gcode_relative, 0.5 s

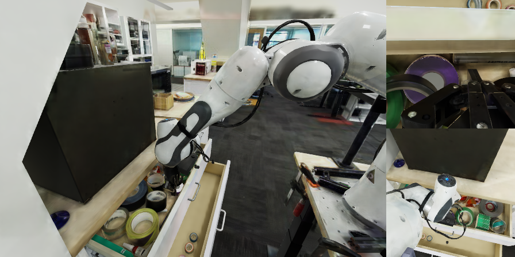R 651 14 -119, -11 13 -99, 3 99 13, 0. Camera 420 471 469, 27 -85 -45, -95 -32 3

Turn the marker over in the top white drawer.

G91 G1 X-23.3 Y-1.0 Z-9.1 A-1.4 B5.9 C0.5 S0.0
